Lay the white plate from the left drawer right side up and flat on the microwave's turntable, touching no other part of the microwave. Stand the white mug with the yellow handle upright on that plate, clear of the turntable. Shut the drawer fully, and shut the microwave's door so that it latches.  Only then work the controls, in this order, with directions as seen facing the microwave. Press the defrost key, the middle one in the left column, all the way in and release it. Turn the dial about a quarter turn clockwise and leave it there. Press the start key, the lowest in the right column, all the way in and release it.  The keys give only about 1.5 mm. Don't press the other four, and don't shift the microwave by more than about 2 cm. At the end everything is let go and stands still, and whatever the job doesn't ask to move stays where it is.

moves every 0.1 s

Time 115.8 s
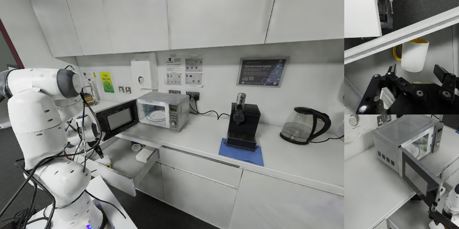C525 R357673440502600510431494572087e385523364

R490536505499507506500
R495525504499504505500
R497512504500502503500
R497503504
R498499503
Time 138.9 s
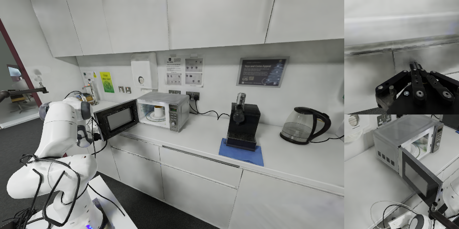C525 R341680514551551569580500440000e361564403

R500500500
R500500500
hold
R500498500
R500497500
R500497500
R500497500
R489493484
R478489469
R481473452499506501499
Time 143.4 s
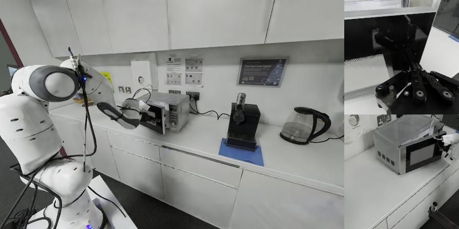C525 R471616470573548549556501417000e396519351

R533495552
R525497546
R517499538
R512499533
R509499527
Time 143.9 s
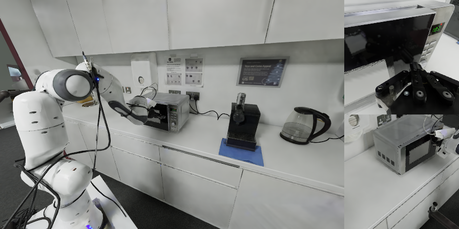C525 R480616483572548550557499418000e400524364

R508498523
R507497521
R507496521
R507496522
R508496523
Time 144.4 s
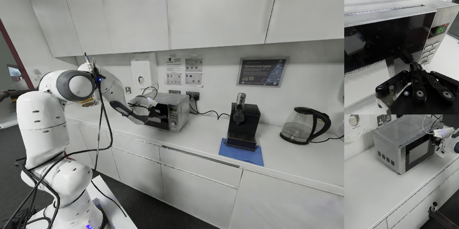C525 R481616485572549549557499418000e401525366

R508496524
R508496525
R508496526
R508496526
R507496523
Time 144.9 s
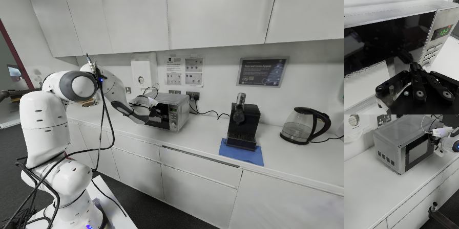C525 R482616487572549549557499418000e402525368

R506496522
R506496522
R506496522
R506496522
R506496522
R506496522
R506496522
R499496507
R491497491
R494497480503500498499
R498497469506499496499
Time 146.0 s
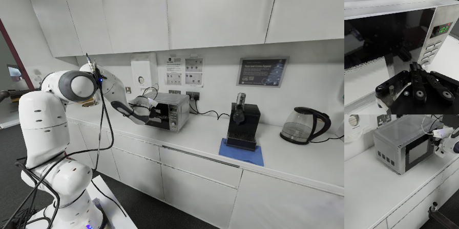C525 R482618485572548550558498419000e402525367

R512495464510499491499
R524493461513500488499
R525492472512501489499
R520491484511501491499
R512489500509501494499
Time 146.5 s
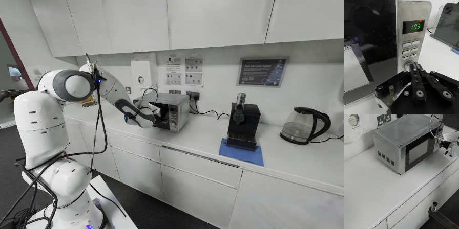C525 R491619474576535555560497420000e402524364

R507489510507501497499
R506491516506501498499
R507492521505501499499
R507493520505501499499
R505494517504501499499
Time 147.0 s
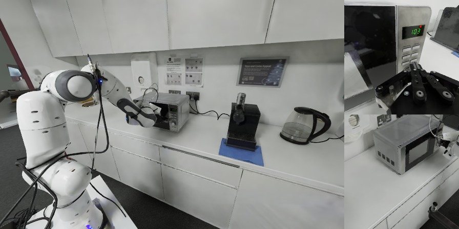C525 R493618477576532556560498420000e403524365

R502495513504501500499
R501495510504501500499
R500494509504501500499
R500494509504501500499
R500495508504501500499
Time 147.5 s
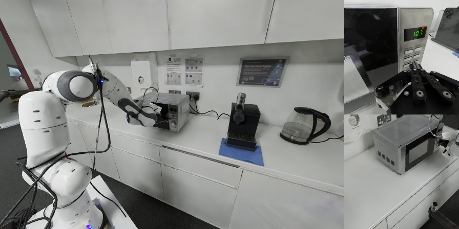C525 R493617478576532556560499420000e403525366

R500497506
R500499503
hold
hold
hold
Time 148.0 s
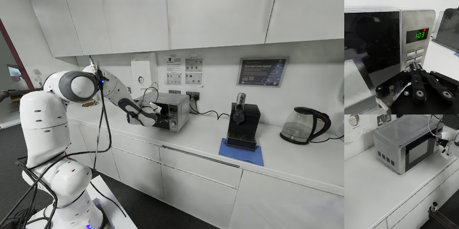C525 R493617480577530557559501419000e403525367

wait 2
R501500500
R502500502
R503501503
R504501505
R505502505
R505503506
R505503506
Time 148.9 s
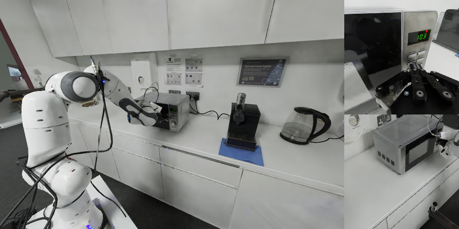C525 R494616481577529557559501419000e404526368

R505503506
R505503506
R506503507
R506503507
R506502507
R506502507
R506502507
R506502507
R506502507
R506502507
R506502507
R500502496
R495501485
R491502478503500501499
R488501471507500501499
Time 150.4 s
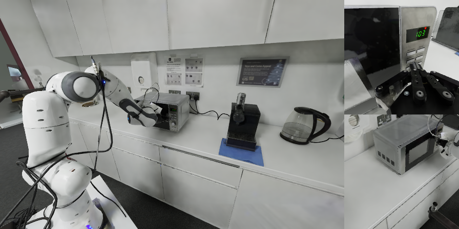C525 R494618480577529556558503419000e404526368

R490500473518500502514
R491499479528500503511
R493499484534500505518
R494501487537500506509
R496503489538500506517
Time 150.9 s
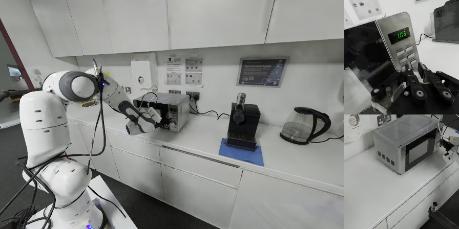C525 R494618475578510562555535424021e403526368

R497505491538500506509
R498507493538500506517
R499508494538499506509
R500510495535499505516
R501512496532500505508
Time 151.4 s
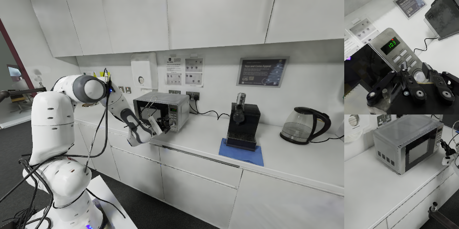C525 R493619474579487560551568448040e405530375

R503518497523500504507
R504522499515501503500
R507525502508501502500
R509526505504501501500
R510520508
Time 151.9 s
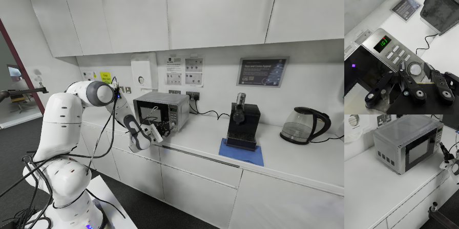C525 R493626474579477557549579463048e408537384

R512513511e501516518
R512507514e499513515
R512503516
R509503512
R507504507
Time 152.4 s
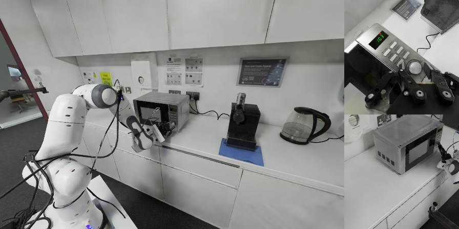C525 R496628479579475556550579465048e408542389

R506505503
R505505501
R503503500
R501502500
hold
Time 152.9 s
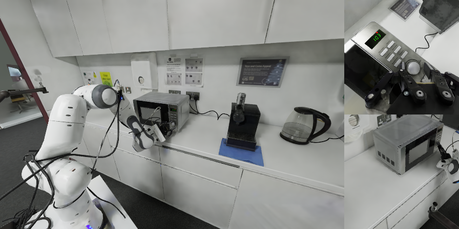C525 R497629480579477556549579464048e408542390

hold
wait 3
R500499501
R499499503
R499499503500500500460
R499499502500500500460
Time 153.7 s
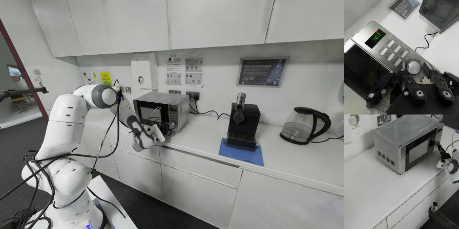C525 R497629480579477556549579464041e408542390

R500500501500500500460
R500500501500500500464
R499498501500500499471
R499498501500500499471
R499498501500500499471
R499498501
R499498501
R499498501
R499498501
R499499501507500508490
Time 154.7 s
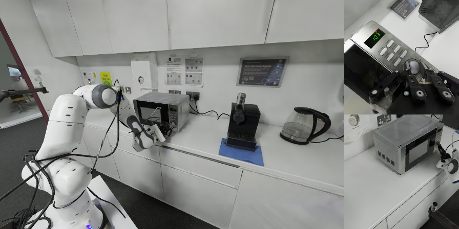C525 R497630480580477556548580463028e408542390

R500499502514500517490
R500499502520500525490
R500500502522500530490
R500500502523499532490
R500500503523498533490
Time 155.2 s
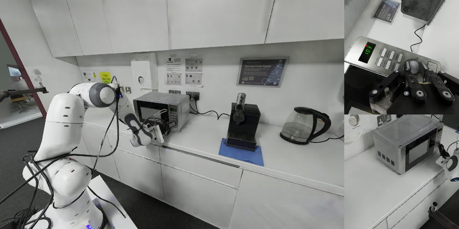C525 R497630480586489551521596484028e408539386

R500499503524498532490
R500499503524499532490
R500499502524499532490
R499499502524499532490
R499499502525499532490
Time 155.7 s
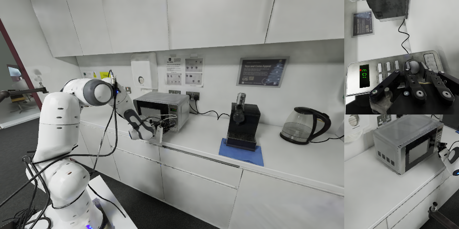C525 R497630480586507551486599510028e409534380

R499499502525500532490
R499499501525500531490
R499499501525499531490
R499498501526499530490
R498498501526499530490
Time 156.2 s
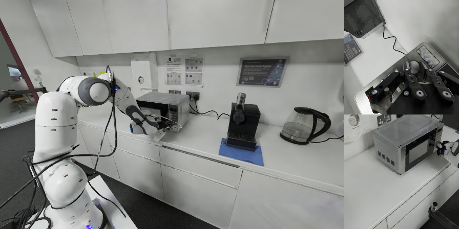C525 R497631480579526555447575540029e411531374

R499498501518499521490
R499497501511499513490
R499497501506499506490
R499497501504499503490
R500497501503498501490
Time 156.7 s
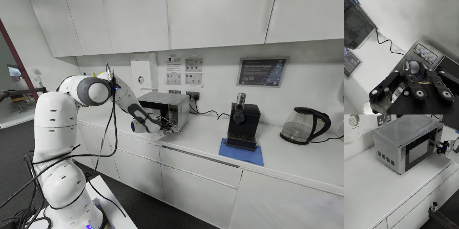C525 R497631480575531558438562548029e412530372

R500497501502498501490
R500497501
R500497501
R500497501
R500497501
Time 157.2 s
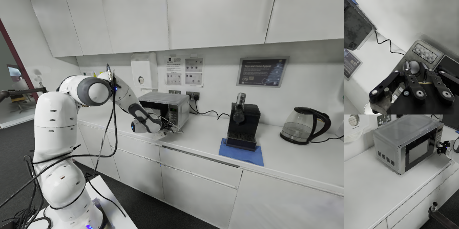C525 R497631480575531559437560549029e412530372

R500497501
R500497501
R500498500
R500500500
R500500500
hold
R500499500500499499517
R500499500500499499517
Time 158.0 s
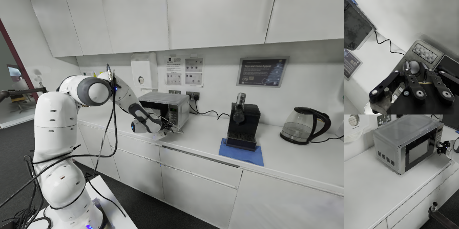C525 R497631480574531559436560549031e412530372

R500499500500499499517
R500500499500499499513
R501501497
R501501497
R501501497
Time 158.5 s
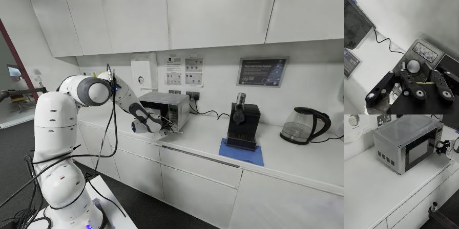C525 R497630480574530560436560548046e413530371

R500501498
R499501498
R499501498
R499501498
R499501498
R495500490
R492499482
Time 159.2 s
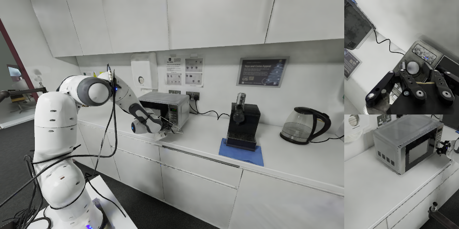C525 R497632479574531560436560548046e412530371

R488498475
R486495470
R491488476489497490486
R498481482477493481486
R505476488467490474474
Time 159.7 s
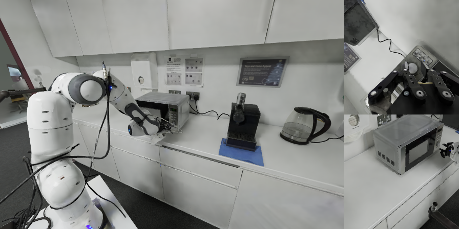C525 R494630472574530560441572537033e409527367

R509475491463489471483
R508477492460489471471
R507479494459488471479
R506484500467491478485
R507488506476494485494
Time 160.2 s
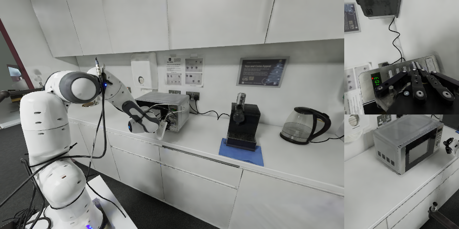C525 R497623470577528558471595493001e407525364

R507493512486497493500
R508497516491499498500
R509500519494500500500
R510503521496500501500
R508505518497501502500
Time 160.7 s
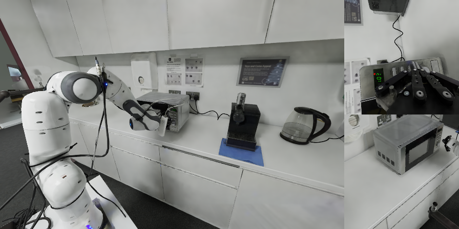C525 R499620473577528558477596485000e408525365

R506506514497501502500
R505505511497501502500
R504504508497501502500
R503503507497501502500
R503503506497501502500
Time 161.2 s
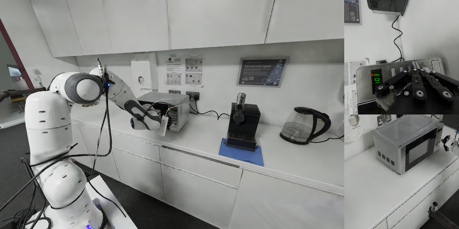C525 R500621475577529557476596484000e409526367

R502502506497500502500
R502502505
R501502503
hold
hold
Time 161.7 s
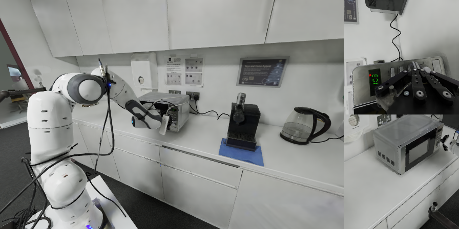C525 R501622477577531556475595482000e409527368

hold
R500499498
R500498498
R500498499
R499498499
R499498499
R499498499
R499498499
R499498499
R499498499
R499498499
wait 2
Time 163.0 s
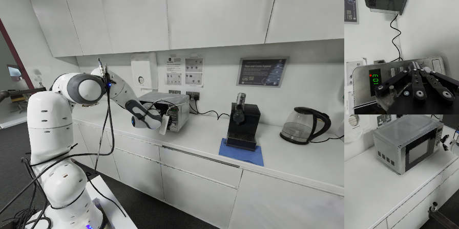C525 R501622477577531556474595482000e409527368

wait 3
R500501500
R501502502
R502502503
R502502505
R503502507
R504502508
R504502510
R505503511
R505504512
R506505513
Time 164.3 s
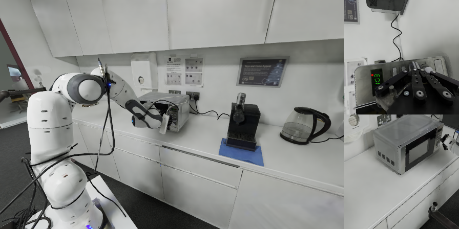C525 R501621477577531556475595483000e409527368

R505506513
R504506511
R504506510
R503505509
R503505509
R503505509
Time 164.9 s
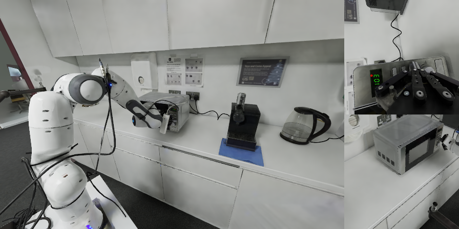C525 R502621478577531556475595482000e410528369

R503505509
R503504508
R503502508
R503501508
R503500508
R503500508
R497500497
R492500485
R486500474
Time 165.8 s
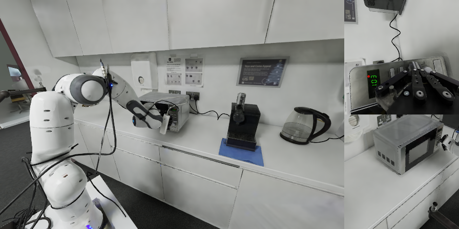C525 R502622478577532556474595482000e410528369

R481499463
R474489450502500498537
R471478439503500498537
R467467430504500498540
R465461423504500498540
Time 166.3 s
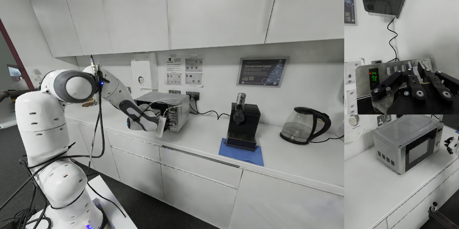C525 R495621466576534555473594479024e405523360

R472468437504500498540
R479478454504500498540
R485488470503500499540
R490495480503500499540
R494498485502500499533
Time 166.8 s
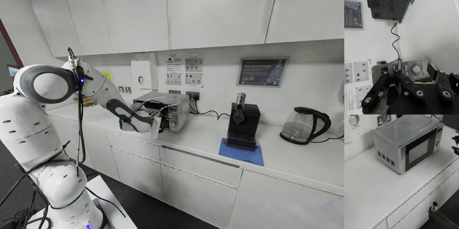C525 R490615455577533555474595481067e398519348

R495498486502500499524
R496496488503500499515
R498495490503500499507
R499495494
R500497497
